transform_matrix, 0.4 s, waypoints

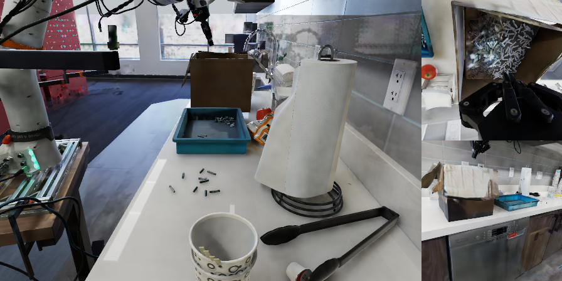R 718 323 321, 38 17 -91, 9 97 22, 5. Camera 383 -968 380, 23 89 -39, 97 -25 0
matrix: -0.919 0.086 0.385 0.718 0.163 0.972 0.170 0.323 -0.359 0.219 -0.907 0.321; gripper: 0.005

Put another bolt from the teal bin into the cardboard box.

matrix: -0.932 0.039 0.361 0.710 0.104 0.981 0.164 0.303 -0.348 0.190 -0.918 0.321; gripper: 0.047
